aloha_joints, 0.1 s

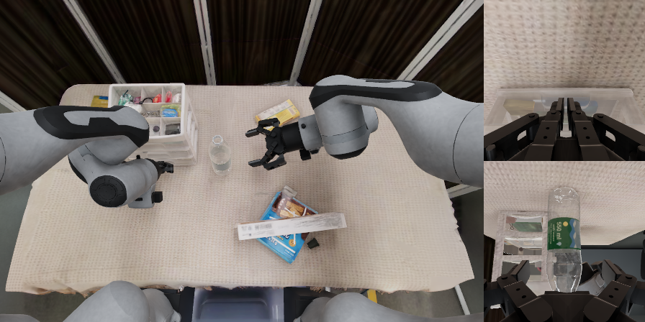R joints -49 29 55 -134 57 128 -5, 461 -17 152, -12 90 -42, -99 -13 0, 85. L joints 49 14 -38 -145 153 173 -6, 434 270 56, 50 3 -87, -5 100 0, 6. Camera 150 -12 841, 37 2 -93, 5 -100 0
[0.852, 0.250, -0.666, -2.538, 2.665, 3.014, -0.104, 0.07, -0.855, 0.503, 0.956, -2.332, 0.993, 2.226, -0.080, 1.00]

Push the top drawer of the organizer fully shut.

[0.848, 0.278, -0.658, -2.522, 2.629, 3.008, -0.062, 0.07, -0.855, 0.503, 0.956, -2.332, 0.993, 2.226, -0.080, 1.00]
